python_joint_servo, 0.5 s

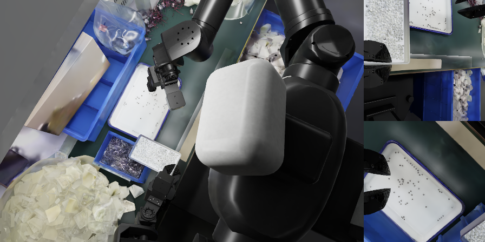R joints 90 -129 -64 -134 11 41 58, 358 -131 132, 16 8 -98, 69 70 17, 24. L joints -9 85 -52 -146 29 26 -23, 178 97 130, -1 -68 -73, -100 0 2, 2. Camera 151 97 1052, 8 -17 -98, -90 -44 0
right.servo_j([1.570, -2.253, -1.117, -2.341, 0.185, 0.722, 1.009])
right.gripper.move(0.024)
left.servo_j([-0.150, 1.479, -0.902, -2.550, 0.498, 0.457, -0.405])
left.gripper.move(0.002)

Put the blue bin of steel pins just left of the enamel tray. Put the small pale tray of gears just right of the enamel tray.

right.servo_j([1.629, -1.879, -1.197, -2.487, 0.028, 1.063, 0.914])
right.gripper.move(0.066)
left.servo_j([-0.424, 0.770, -0.940, -2.393, 0.315, 1.018, -0.608])
left.gripper.move(0.000)
